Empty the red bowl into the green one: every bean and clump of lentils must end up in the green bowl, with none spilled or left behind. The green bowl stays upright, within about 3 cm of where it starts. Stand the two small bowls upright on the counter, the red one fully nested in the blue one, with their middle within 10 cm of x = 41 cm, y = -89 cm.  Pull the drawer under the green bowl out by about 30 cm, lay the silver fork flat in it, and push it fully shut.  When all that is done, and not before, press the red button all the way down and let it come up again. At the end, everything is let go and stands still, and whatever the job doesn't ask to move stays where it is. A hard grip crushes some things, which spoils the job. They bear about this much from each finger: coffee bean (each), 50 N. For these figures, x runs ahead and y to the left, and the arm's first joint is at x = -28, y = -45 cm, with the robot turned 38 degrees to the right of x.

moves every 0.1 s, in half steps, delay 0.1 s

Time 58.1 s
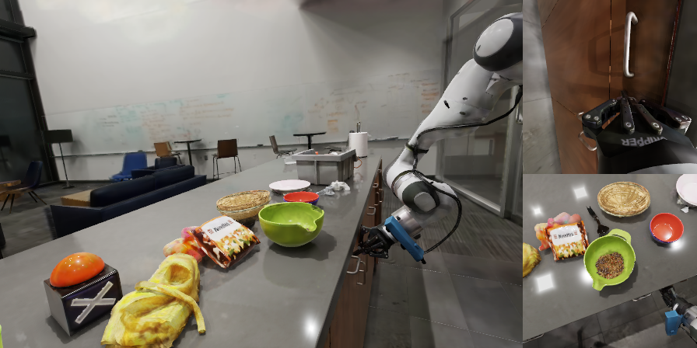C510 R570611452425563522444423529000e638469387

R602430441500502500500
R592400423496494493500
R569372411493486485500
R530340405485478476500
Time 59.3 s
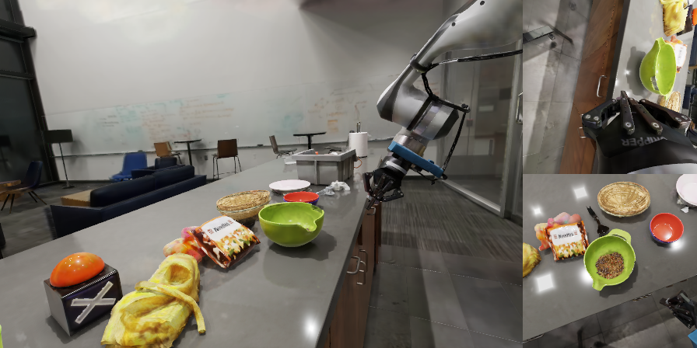C510 R569559427443581489419446522000e629434343

R384418414499496483500
R373436423503500487500
R367446431505502491500
R362452443508504494500
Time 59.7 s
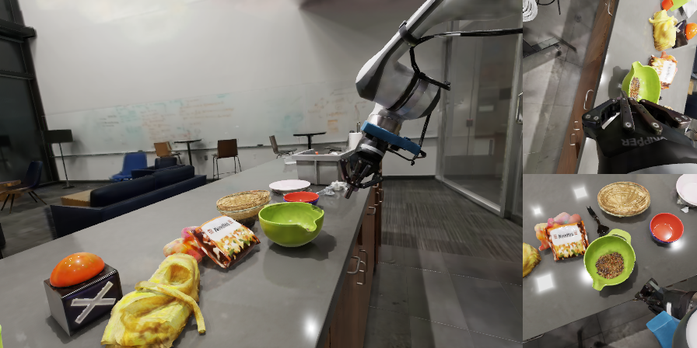C510 R549547414450585485414453520000e625432331

R358454452509504492500
R354456455510504494500
R350458458510504497500
R343462459509506498500
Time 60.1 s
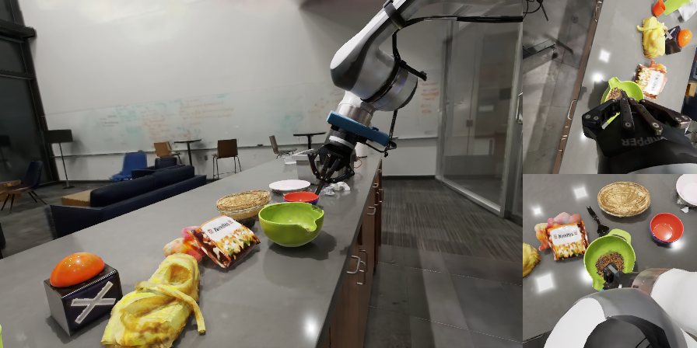C510 R527540405453587488413455519000e621432328

R340468461508506501500
R336474462507506502500
R333476462507506505500
R327482462505506509500
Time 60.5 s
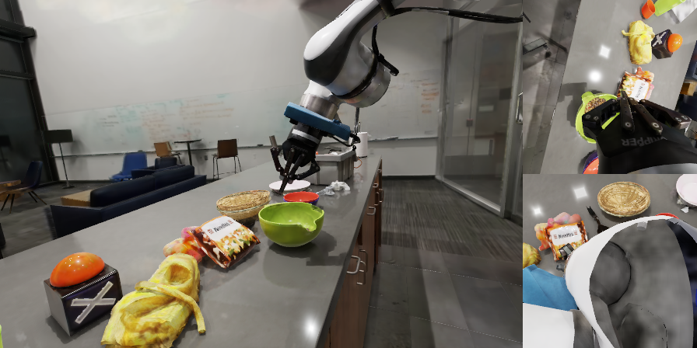C510 R504535397455589493412456518000e618433332

R325484461506504510500
R322488458505504512500e427546571
R321492457505506512500e415552560
R319498458506506513500
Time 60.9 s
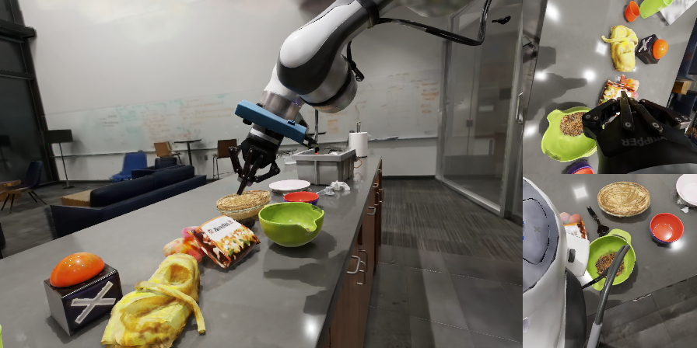C510 R480533389452588497413453517000e610438342

R319500458507506515500
R318506459508506516500
R319508461508506519500
R316510461509506521500
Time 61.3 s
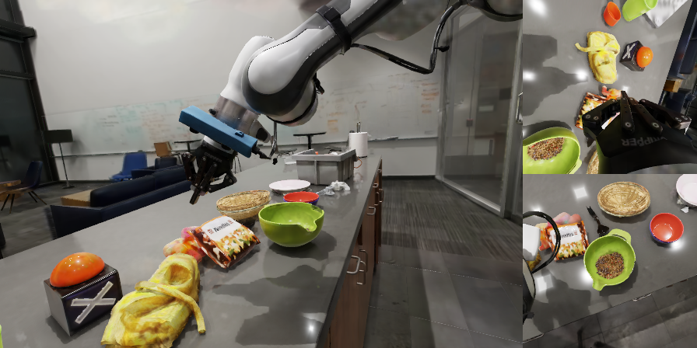C510 R455535381447585502416448517000e596447347

R315512459511506522500
R313512460511506522500
R311510460512506524500
R316508463511506522500
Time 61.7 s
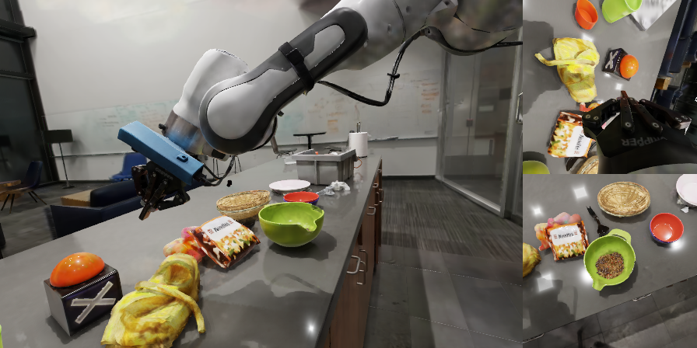C510 R431539373441581507421441516000e580460346

R323504465511506522500
R355500475509506521500
R388496487507506515500
R428488501506504510500
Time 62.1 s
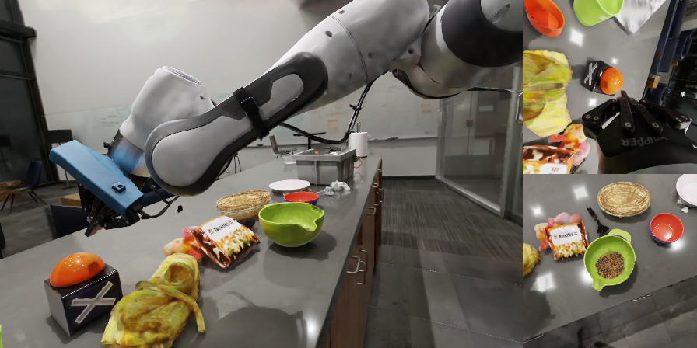C510 R410542365435575512427434515000e566477340

R458480512504504507500
R476476515501504504500
R487476513
R492478509
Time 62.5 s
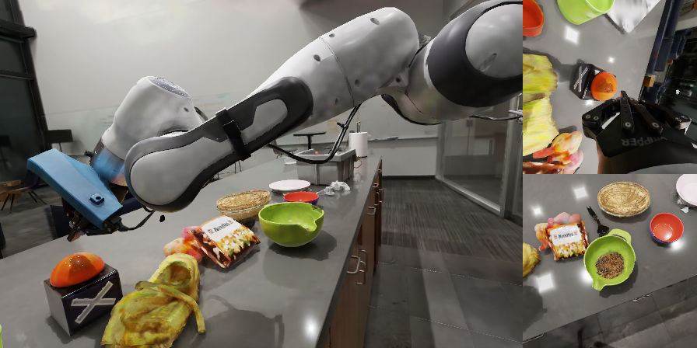C510 R403543365433573513429431514000e561486339

R494480505
R496486501
R499492498
hold
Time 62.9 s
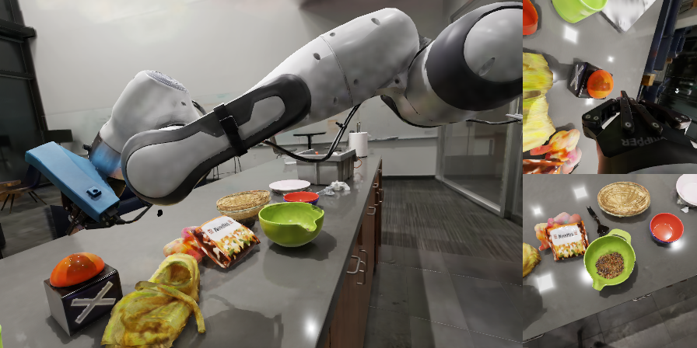C510 R402540366432572514429431515000e561486339

hold
hold
hold
hold
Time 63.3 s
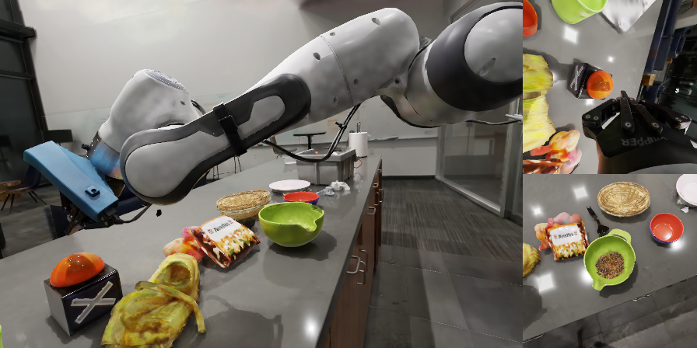C510 R402540366432572514429431515000e561487338

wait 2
R502506499
R500512497501498502500
R499516496
R498520494
R496516495
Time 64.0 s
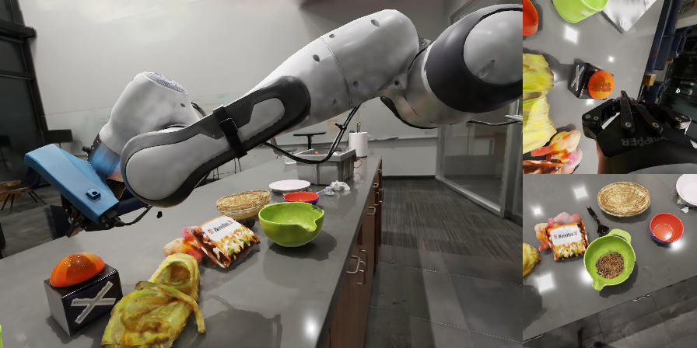C510 R403542366433573514429431515000e561487338

R495514494
R493512495502498506500
R493514495501498507500
R493516495501498507500
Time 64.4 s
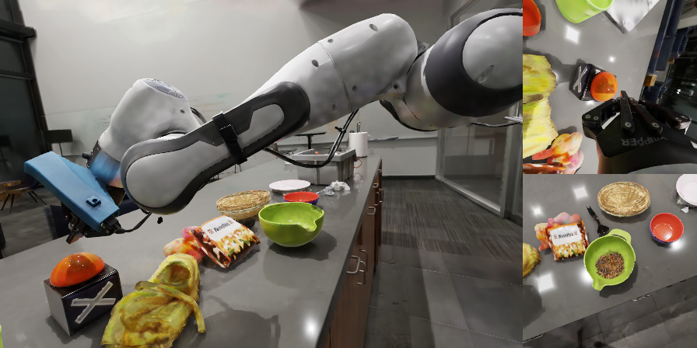C510 R402544365433573514429432515000e560488338

R495514497502498506500
R496514498
R496514498
R496512498
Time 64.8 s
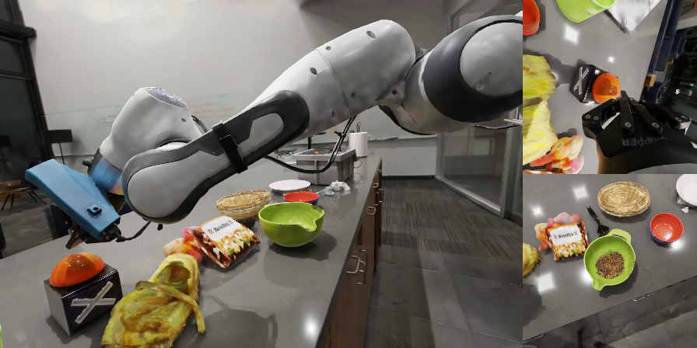C510 R402547365433573514429431515000e560489338

R496514498
R496514498
R496512498
R496514498
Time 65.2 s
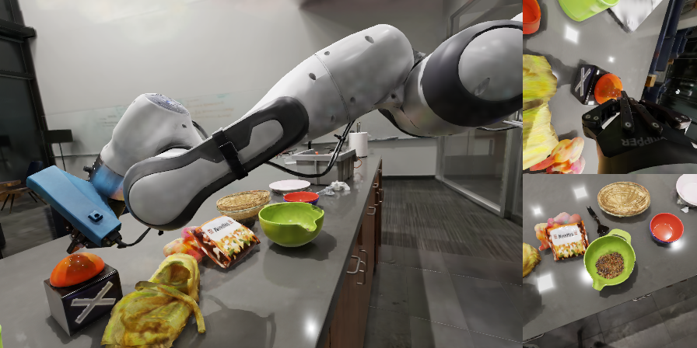C510 R402549365433573514429431514000e559490338

R497514500
R497512500
R497516500
R497522500
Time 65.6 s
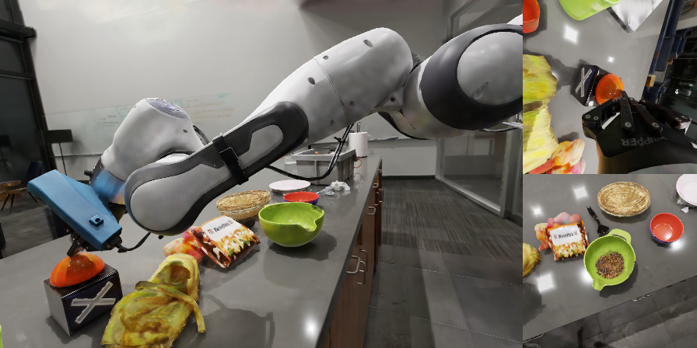C510 R402551365432572514429431514000e559491338

R499524498
R497528500
R500500500500500500500
hold
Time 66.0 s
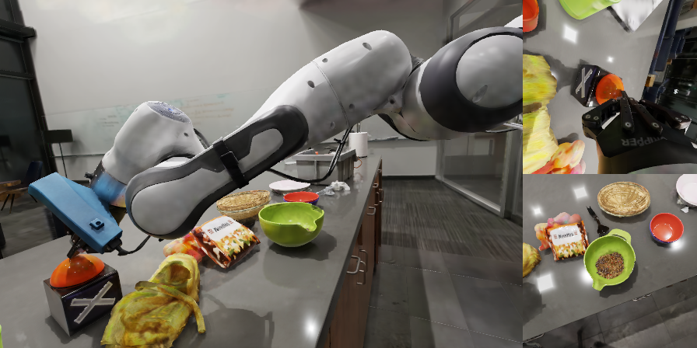C510 R402551365432572514430430514000e559492338

hold
hold
R502480499
R502456499
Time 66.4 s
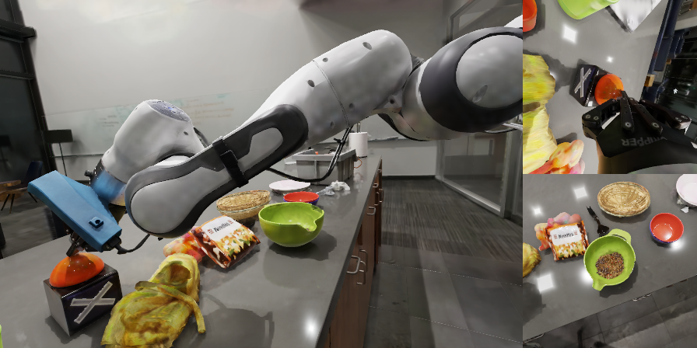C510 R401551365431571514430430514000e559491338

R510422497
R519394495
R539386488499498498540
R561392483499498498540
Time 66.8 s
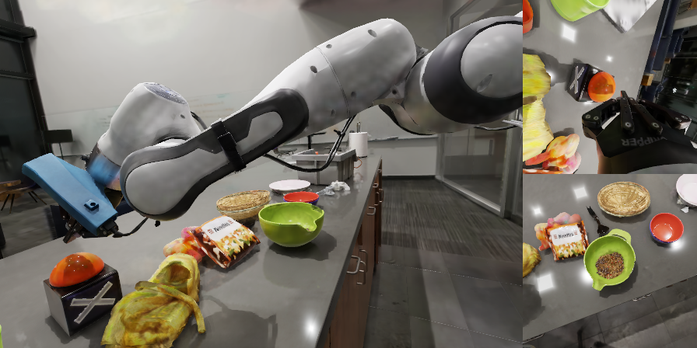C510 R401542366431571515431429514001e560488338

R577420480497498497540
R587444480496498495540
R573468481497498497540
R557484484497498497540
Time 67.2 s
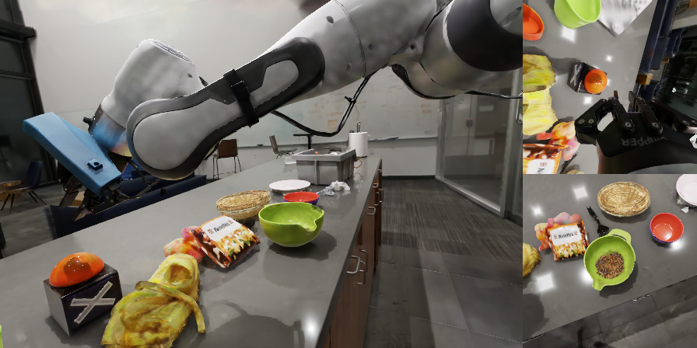C510 R407529365431571515430430514036e565475337

R540494485497498500540
R527498488498498501539
R519496492500498503529
R515494493500498503520
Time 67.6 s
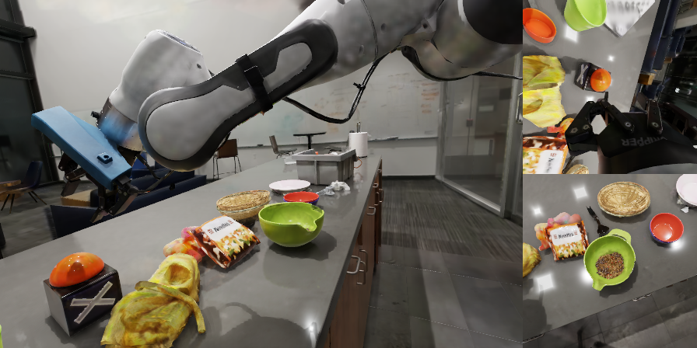C510 R411528364433572515429431515074e568469337

R515496496498498501510
R513500494
R509504495
R505506496
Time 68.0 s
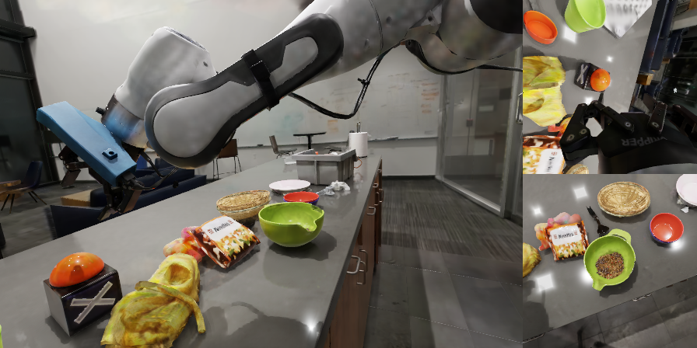C510 R412527363432572514430430515089e570467337

R500506497
R497504500
R496502501
R494500502
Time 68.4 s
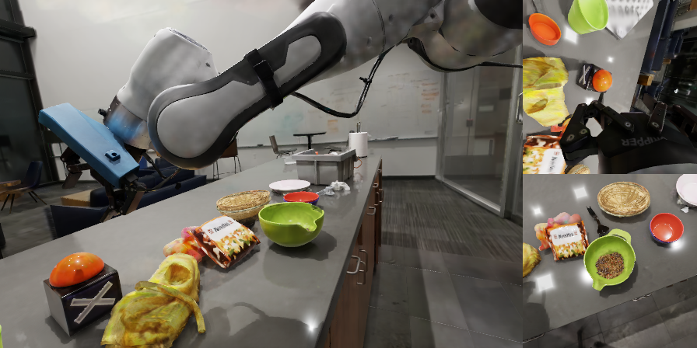C510 R413528363432572514429431515089e571466337

R494500502
R494500502
R494500502
R494500502
R494500502
R494500502
R494500502
R496500501
R494502499
R496502501
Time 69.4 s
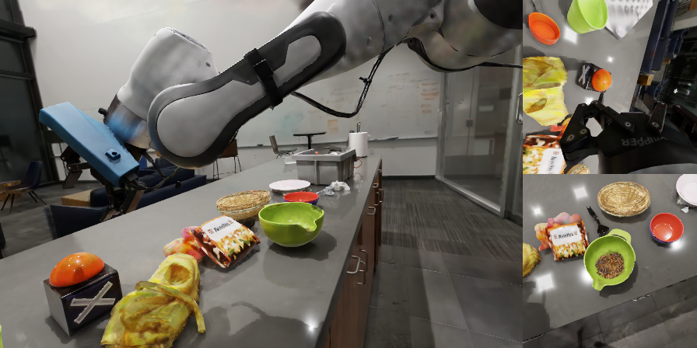C510 R413527363432572514430430515089e571467338

R497502500
hold
hold
hold
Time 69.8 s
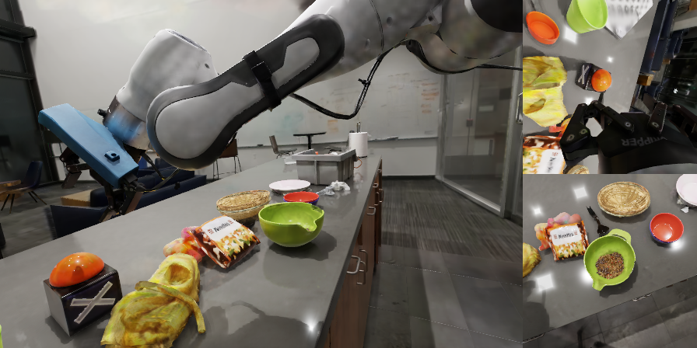C510 R413528363432572514430430514089e570467338

hold
hold
hold
hold
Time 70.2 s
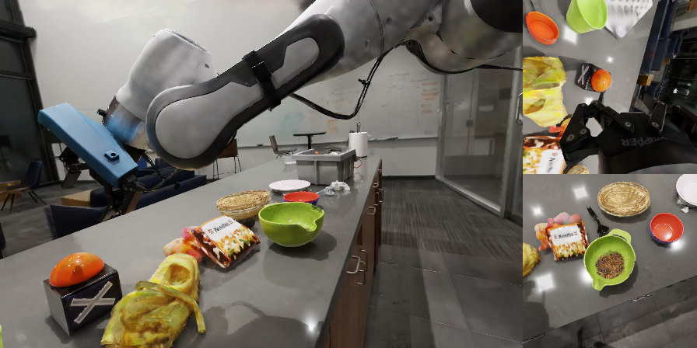C510 R413528363432572514430430514089e570467338

hold
hold
hold
hold
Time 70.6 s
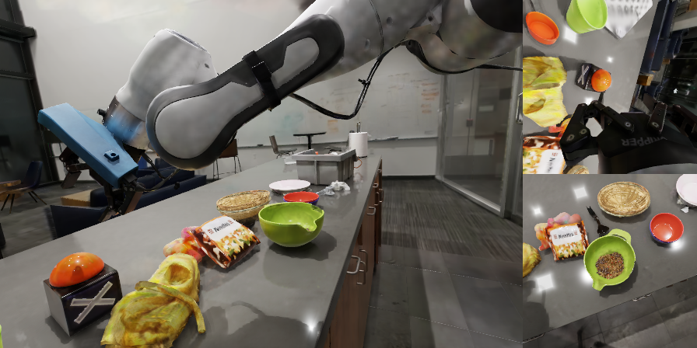C510 R413528363432572514430430514089e570467338

hold
hold
hold
hold
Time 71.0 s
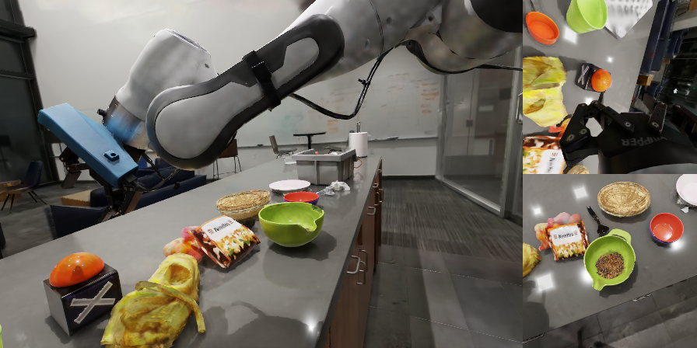C510 R413528363432572514430430514089e570467338

done
